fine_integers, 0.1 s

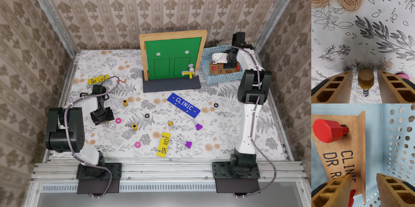R 598 -357 57, 49 0 -87, 87 0 49, 39. L 253 309 15, 10 4 -99, 34 -94 0, 40. Camera -181 22 950, 49 3 -87, 0 -100 -3
59784,-35727,5698,19326,19321,5082,3892,25337,30912,1528,-30676,-5352,-1656,3963

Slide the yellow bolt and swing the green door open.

59784,-35727,5698,19330,19325,5079,3950,25296,30795,1942,-30676,-5310,-1624,4022
